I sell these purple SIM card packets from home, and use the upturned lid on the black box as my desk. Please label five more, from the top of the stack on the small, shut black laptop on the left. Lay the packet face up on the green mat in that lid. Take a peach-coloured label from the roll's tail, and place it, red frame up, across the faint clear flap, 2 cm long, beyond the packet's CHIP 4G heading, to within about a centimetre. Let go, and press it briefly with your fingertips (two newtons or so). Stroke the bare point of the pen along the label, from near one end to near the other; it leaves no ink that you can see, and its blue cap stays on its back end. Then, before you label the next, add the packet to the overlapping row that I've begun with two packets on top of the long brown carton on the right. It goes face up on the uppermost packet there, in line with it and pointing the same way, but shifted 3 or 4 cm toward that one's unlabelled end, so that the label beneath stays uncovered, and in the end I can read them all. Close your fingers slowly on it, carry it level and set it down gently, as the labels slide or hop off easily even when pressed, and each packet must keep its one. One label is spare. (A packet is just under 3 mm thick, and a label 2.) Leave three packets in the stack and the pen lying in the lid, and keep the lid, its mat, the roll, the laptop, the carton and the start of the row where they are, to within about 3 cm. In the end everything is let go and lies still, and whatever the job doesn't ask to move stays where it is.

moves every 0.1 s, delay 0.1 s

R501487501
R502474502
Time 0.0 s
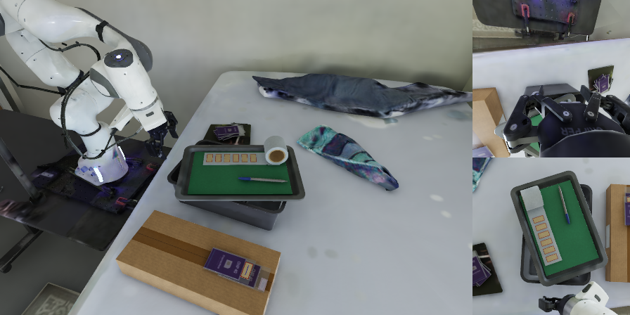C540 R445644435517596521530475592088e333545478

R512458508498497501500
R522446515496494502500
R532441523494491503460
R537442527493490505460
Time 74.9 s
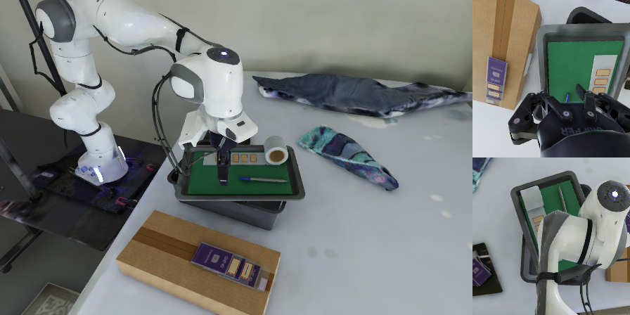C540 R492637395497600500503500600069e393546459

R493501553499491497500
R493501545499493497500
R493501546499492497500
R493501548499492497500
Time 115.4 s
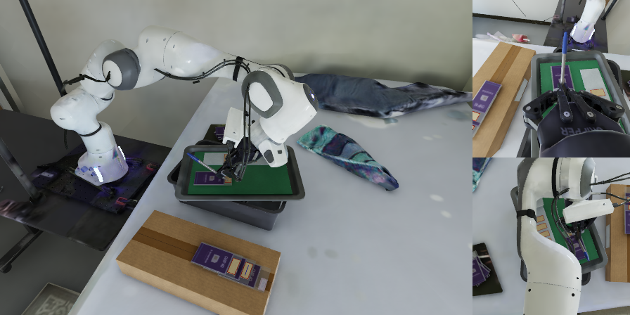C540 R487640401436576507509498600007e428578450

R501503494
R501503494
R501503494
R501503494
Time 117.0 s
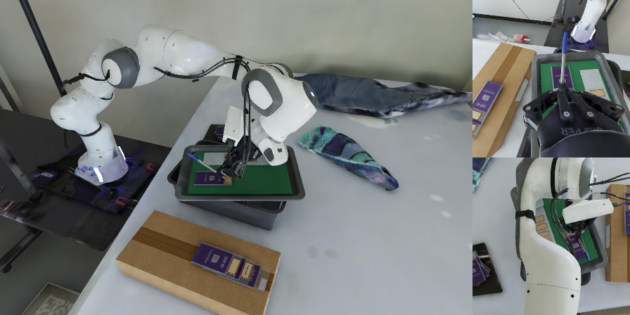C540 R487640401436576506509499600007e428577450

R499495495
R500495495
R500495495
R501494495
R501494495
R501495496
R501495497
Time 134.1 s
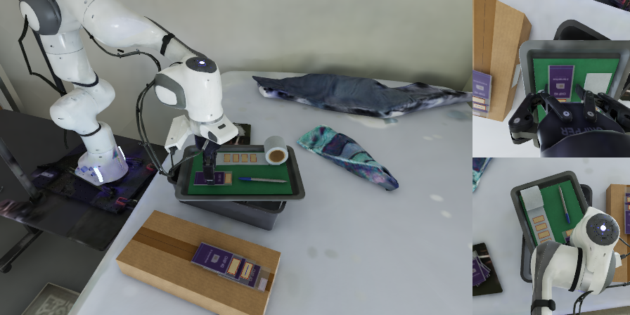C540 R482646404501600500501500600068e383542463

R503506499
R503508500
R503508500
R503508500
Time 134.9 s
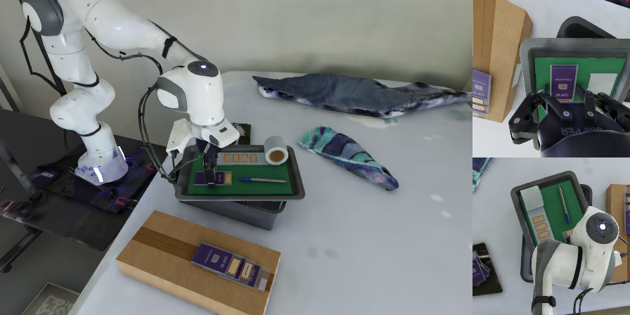C540 R482648403500600500500500600068e384543462

R501502501
R501502501
R501501502
R501501502
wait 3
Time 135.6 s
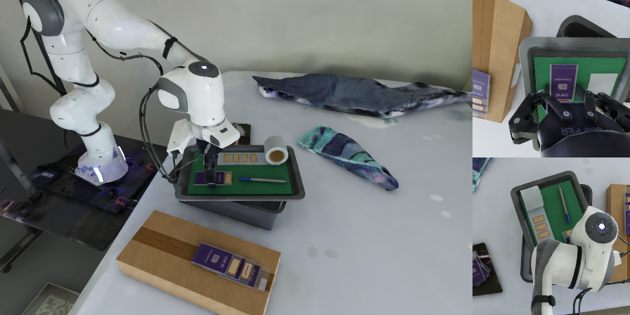C540 R482648403500600500500500600068e384543462

hold
R500500500500501500495
R500500500500501500494
hold
R500501502
R500501502
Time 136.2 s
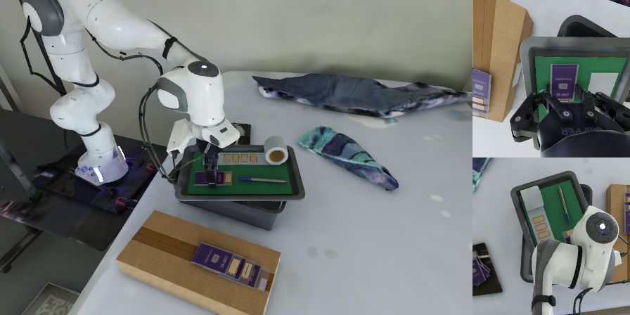C540 R483648403500600499500501600063e384543462

R500501502
R500501502
R500501502
R499501502
R499501502
R499501502
R499501502
R499501502501500501495
R499501502501500501495
R499501502
R498502501
R498502500501500501489
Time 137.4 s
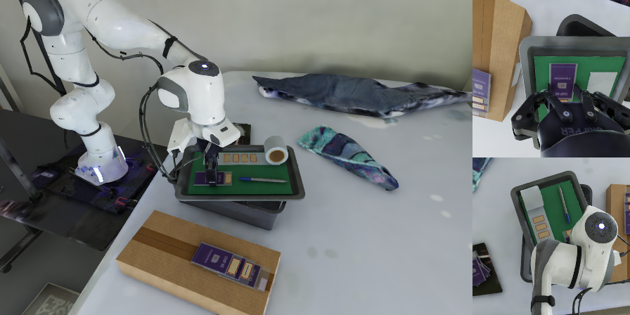C540 R483647403500600499500501600057e384543462

R498502500501500501489
R498502500501500501490
R498502500501500501491
R498502500501500501491
R498502500
R498499500
R498496500
R498490500
R498485500
R499478500
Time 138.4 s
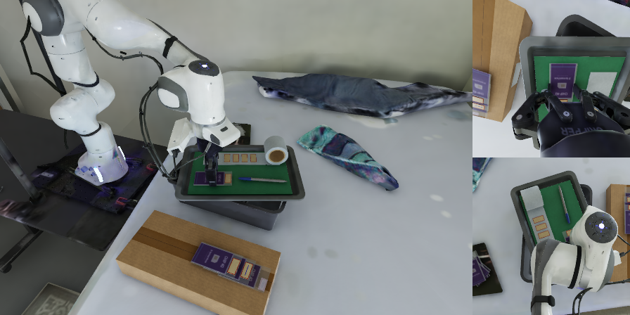C540 R483647403500600500500500600056e384543462

R500471499
R499470489500502499490
R498472478499504498490
R496477464499506498490
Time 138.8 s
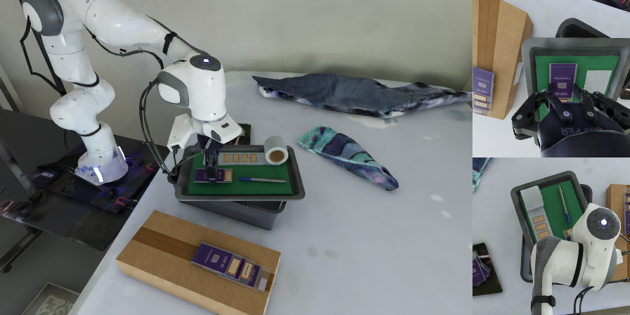C540 R483643403500600500501500600056e384543462

R495480454500508498490
R496484456500507499490
R498487454501507499490
R501489453501508498490
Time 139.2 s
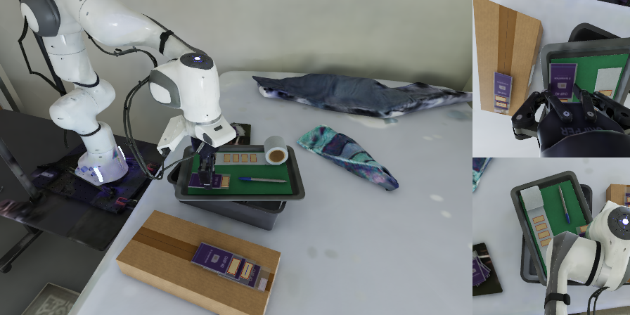C540 R481640391501600498509501600056e385543460

R502490452501508498490
R502491449501508497490
R502492448501508497490
R502492450501508497490
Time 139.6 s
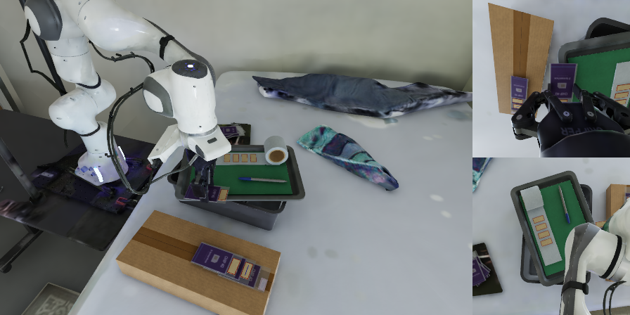C540 R480639378503600498518502598056e389545457

R502496449501507498490
R502499448501507498490
R502501450501506498490
R502506450501505498490
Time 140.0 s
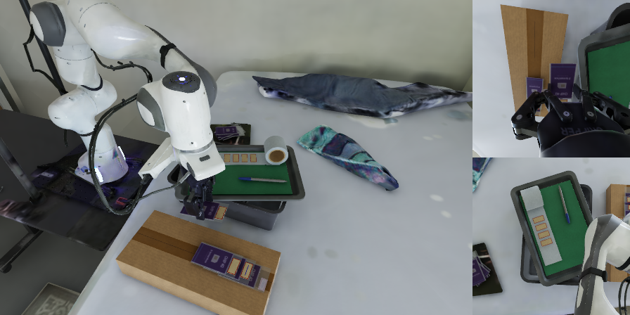C540 R480640367504600497527501596056e394548453

R502510450501504498490
R503509456501502498490
R503509458500502498490
R503508460
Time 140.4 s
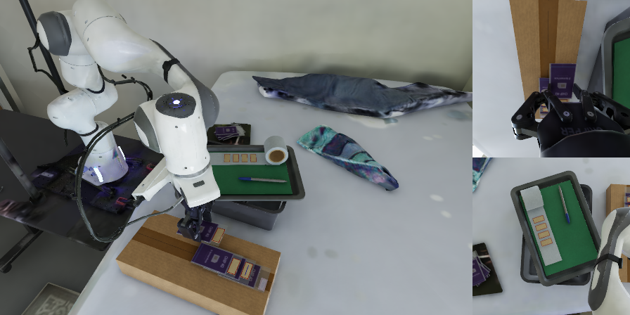C540 R479646353505600497535501594056e400554446

R504502469
R504502478500499497490
R504502485500498497490
R503502489500498497490
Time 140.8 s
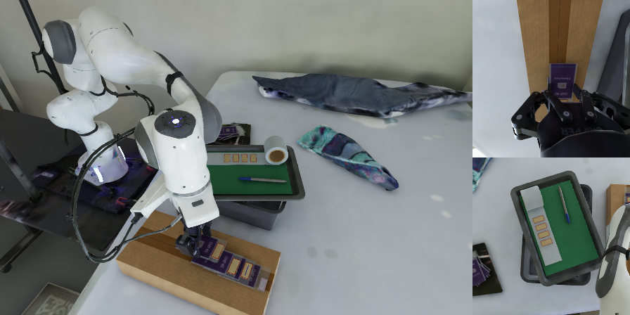C540 R479650347505600498537501593056e404558442

R503501490499498497490
R503499489499498497490
R503498489499498497490
R503496490499498496490
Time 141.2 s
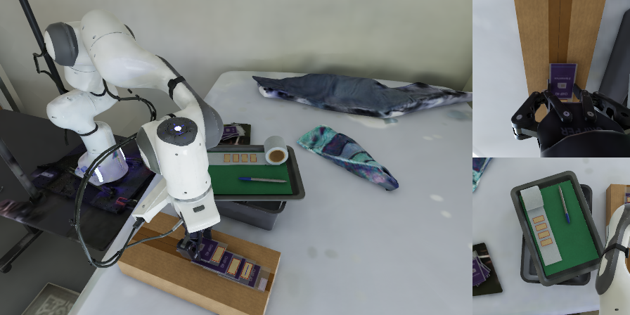C540 R479653347504600498537500593056e405559441

R503495489498498496490
R503494489498498496490
R502494490499497496490
R501494491499497497490
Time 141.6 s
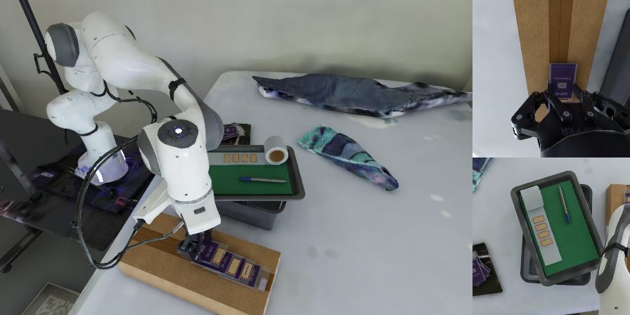C540 R480654346504600498537500593056e405559441

R501494491499498497490
R501494491499498497490
R502494491499498497490
R501494492499498497490
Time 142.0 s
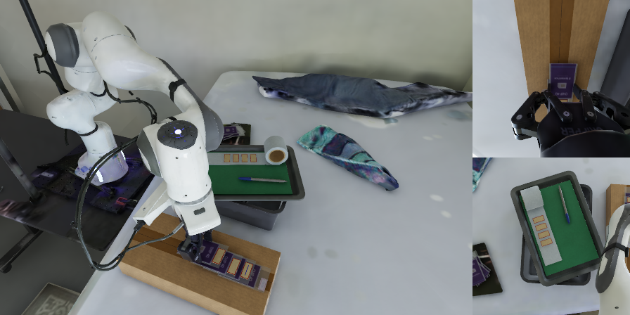C540 R480654346504600498537500593056e405559441

R501495494
R502498496
R503499498
R502501498
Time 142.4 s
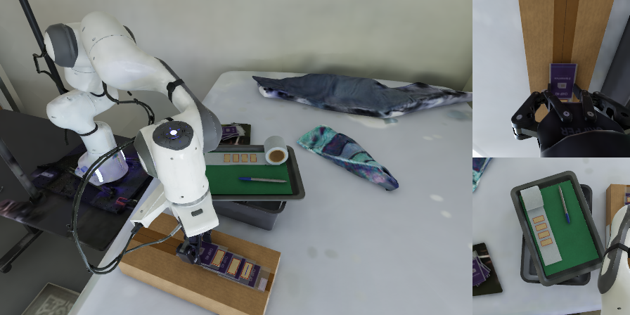C540 R479654345506600498536500593056e405559440

R502503499
R502504499
R501505499
R501506499
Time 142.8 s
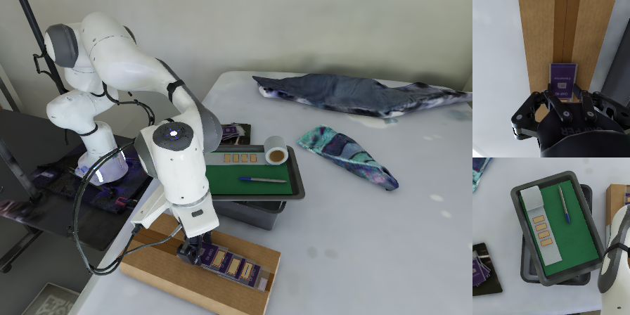C540 R480654344506600497536500593056e405559440

R501506499
R501505500
R501505500
R500505500
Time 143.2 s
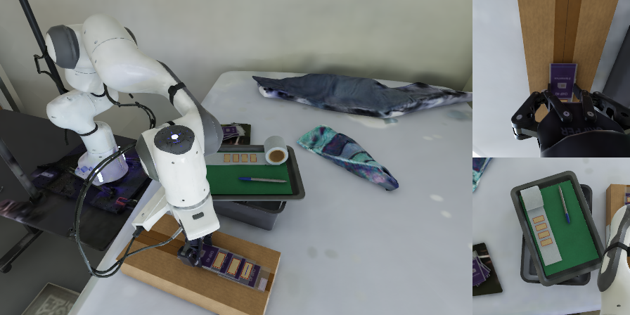C540 R480656344506600497536500593056e406560440

R500505501
R500504501
R500503501
R500502501
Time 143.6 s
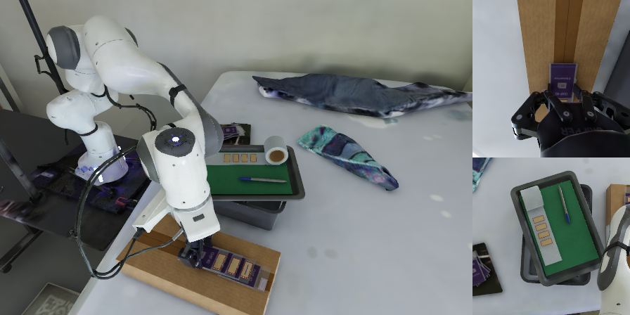C540 R480657344506600497536500593056e406560440

hold
hold
R500501502
R499501502
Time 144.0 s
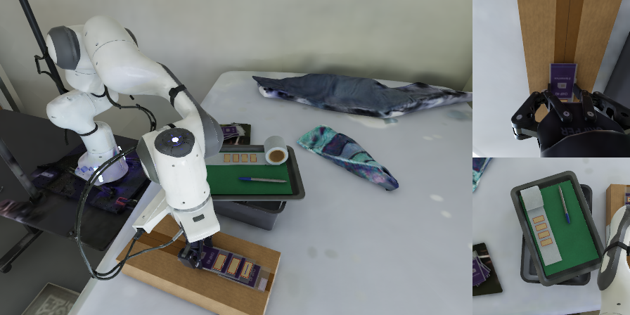C540 R480657344507600497535500594056e406560439

R499501502
R499501502
R499501503
R499501503
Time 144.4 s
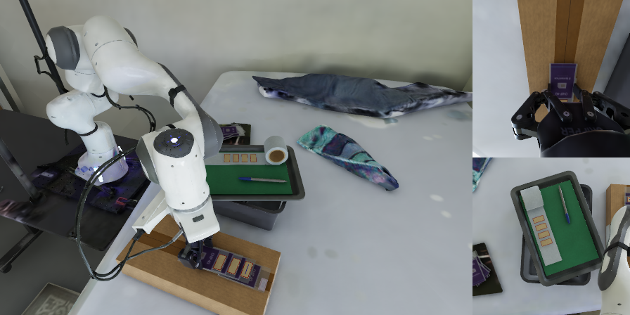C540 R480657344507600497535500594056e406560439

R499501503
R499501503
R499501503
R499501503
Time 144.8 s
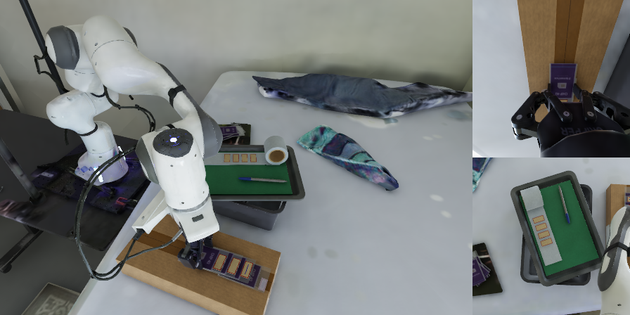C540 R480657344507600497535500594056e406560439

R499501502
R499501502
R499501502
R499501502
R499500502
R499500501501500500514
R500500500501500500506
R500500500500500500506
R501498499
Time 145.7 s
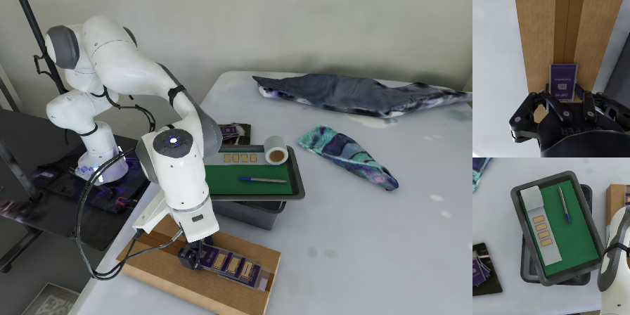C540 R480658345507600498535500594063e405560440

R501495496
R501495496
R501495496
R501495496
R501495496
R501495496
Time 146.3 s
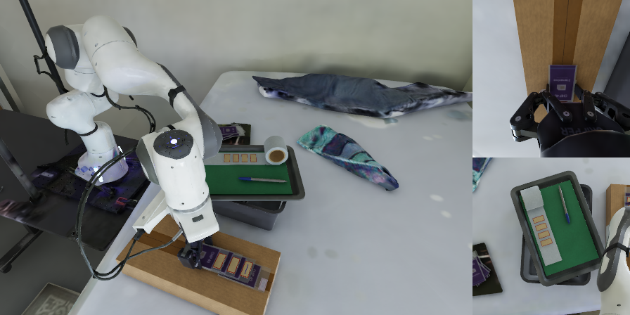C540 R480658345507600498535500594061e405560440

R501496496
R501497497
R501499497
R501500497
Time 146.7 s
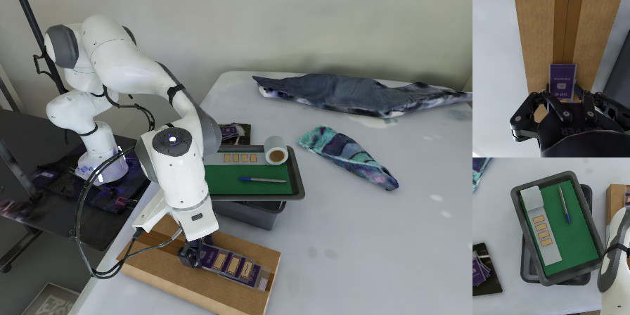C540 R480657345508600497535500594061e405560440

R501501498
R500501498
R500501498
R500501498
R500501498
R501502499
R501502499
R501502499
R501502499
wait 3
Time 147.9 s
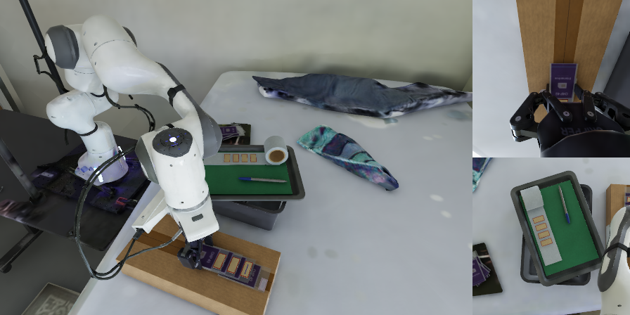C540 R480657344508600497535500594061e405560440

hold
R500499500500500501508
R500499500500500501508
R499494501500500501506
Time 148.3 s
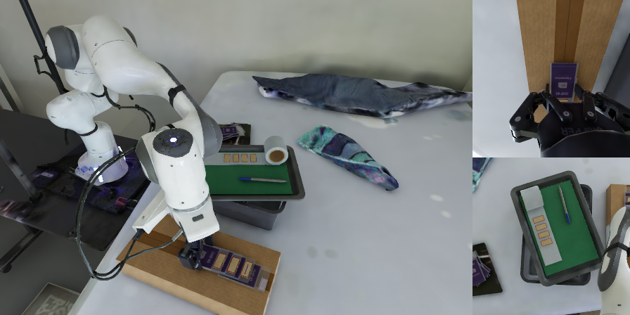C540 R480657344508600497535500594066e406560439

R499490501
R498483502
R497477503
R497466508
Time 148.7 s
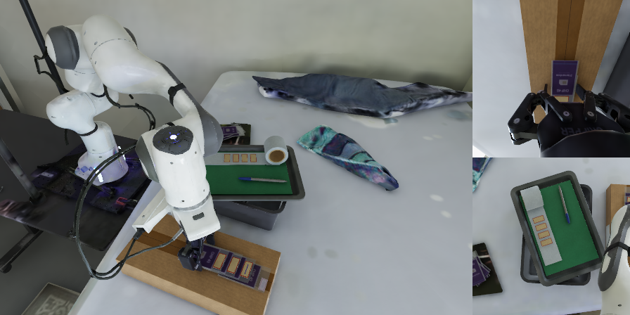C540 R481655343508600496535501594069e405560440

R496455513
R496455526502499502500
R495459538502498502500
R494466547501498503500
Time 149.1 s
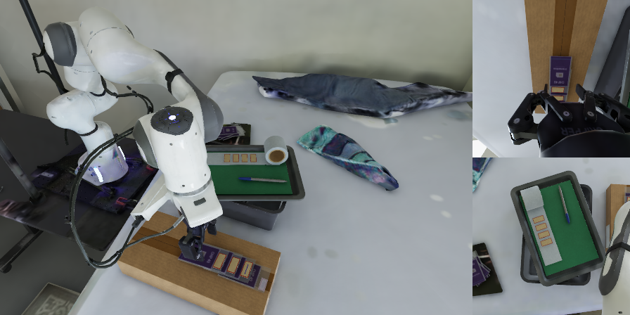C540 R483645345509600496533500594069e404558441

R492479540501499503500
R490490545501499503500
R488497549502499503500
R488500555501498503500
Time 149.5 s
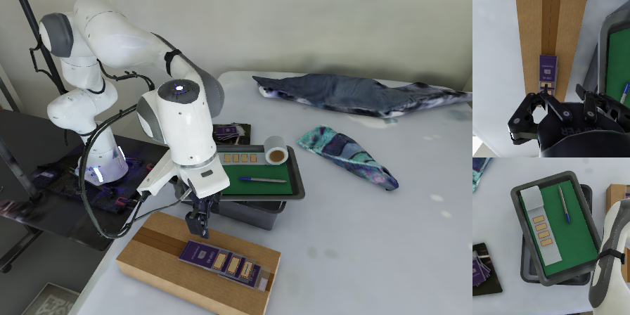C540 R485638353509600497530501595069e401554446

R489499548501499503500
R491498550500498502500
R492498551499498501500
R492499555499497501500
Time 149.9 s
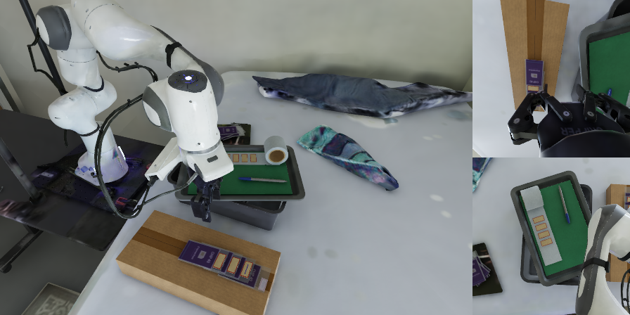C540 R485638366506600499526499597069e397550451

R492499547
R492498548499498500500
R492498549499498500500
R492499554499498500500
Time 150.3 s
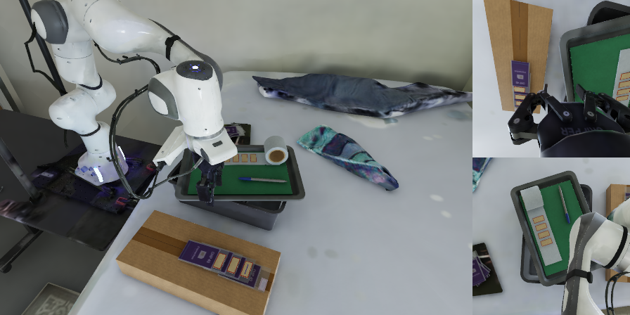C540 R486638378505600500522499598069e392547456

R492499545
R492499547498498500500
R492499548498497501500
R493499553498497501500
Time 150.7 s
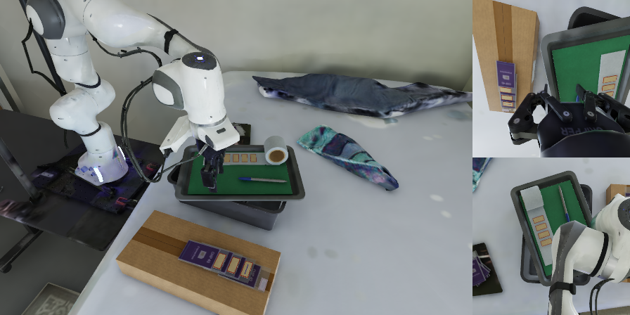C540 R487638391505600501519499598069e388544460

R493499544498498500500
R493499545498498500500
R492499546498498500500
R492500550497497501500
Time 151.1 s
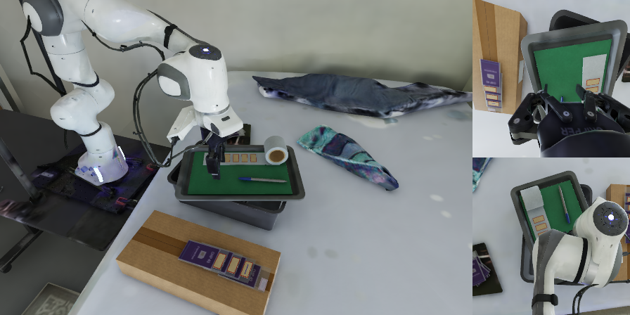C540 R488638403504600501515498599069e384543463

R492500542497498500500
R492499544497498500500
R492499545498497500500
R492499549498497500500
